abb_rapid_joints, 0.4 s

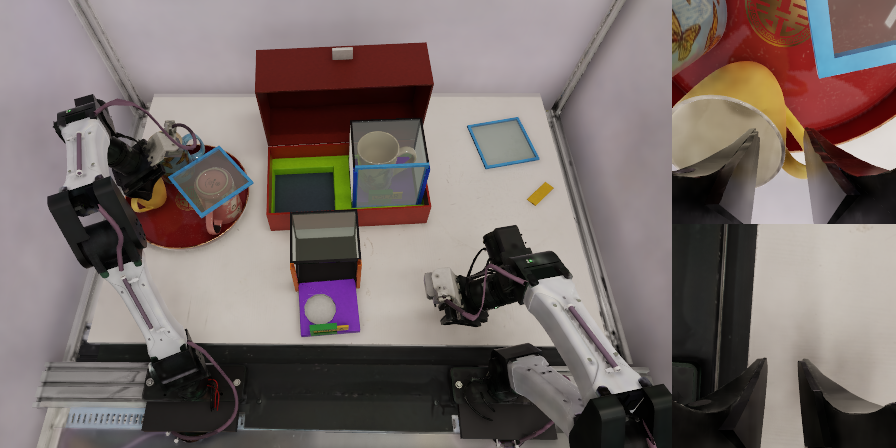R joints 12 54 36 -64 -43 -82, 120 -187 96, -4 70 -72, 100 9 3, 25. L joints 23 124 112 -72 19 84, 408 458 101, 19 -29 -94, -88 -47 -3, 36. Camera -174 9 981, 49 2 -87, 1 -100 -1
T_ROB_R: MoveAbsJ [11.9,53.9,35.6,-64.2,-43.5,-81.6], vmax, fine, tool0;
T_ROB_R: g_MoveTo 25.4;
T_ROB_L: MoveAbsJ [23.4,124.1,111.7,-71.6,19.2,83.9], vmax, fine, tool0;
T_ROB_L: g_MoveTo 35.6;

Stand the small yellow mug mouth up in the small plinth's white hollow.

T_ROB_R: g_MoveTo 25.8;
T_ROB_L: MoveAbsJ [23.3,124.6,112.4,-72.3,19.0,83.8], vmax, fine, tool0;
T_ROB_L: g_MoveTo 0.0;
